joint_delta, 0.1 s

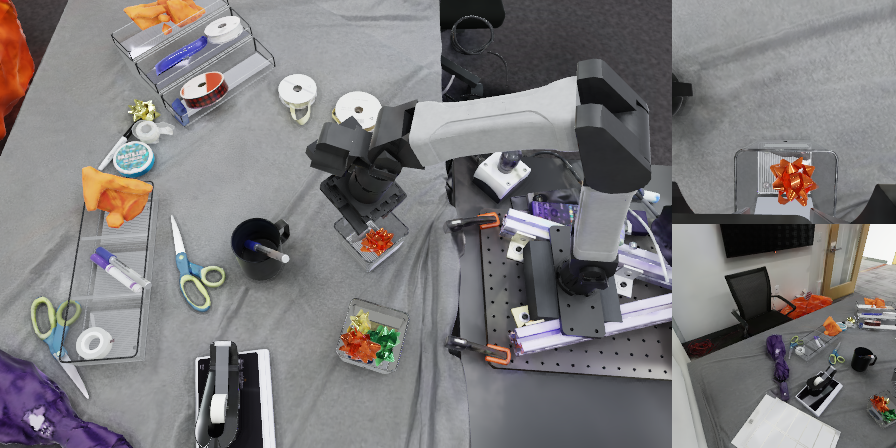R joints -9 109 79 -50 9 35, 355 -59 106, 17 -18 -97, -71 -70 1, 52. Camera 393 339 886, 3 -45 -89, -100 -7 1

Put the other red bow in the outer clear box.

R530465518454491432501
